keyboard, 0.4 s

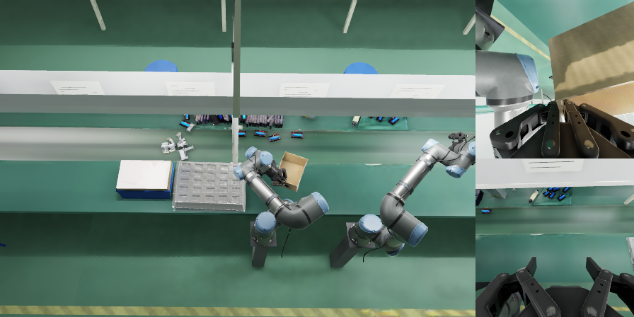R 1139 1776 1053, -1 89 46, 100 1 -1, 87. L 306 2010 968, 72 59 -37, 56 -17 81, 7. Camera 2286, 1 87 50, 100 -1 0

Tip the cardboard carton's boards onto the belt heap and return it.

L> d69 f9 s31 k1 l2 x1
